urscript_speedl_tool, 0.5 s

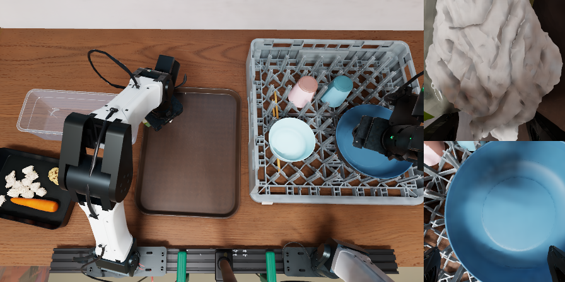R 370 575 212, 12 91 40, 95 0 -30, 80. L -145 760 340, -9 99 11, 75 0 66, 51. Camera 792, 0 94 33, 100 0 0

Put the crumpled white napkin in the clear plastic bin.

speedl(in_tool([0.000, 0.000, 0.000, 0.00, 0.00, 0.00]), a=5) # right
rq_move(46) # right
speedl(in_tool([-0.003, -0.003, -0.001, 0.01, 0.00, -0.04]), a=5) # left
rq_move(231) # left
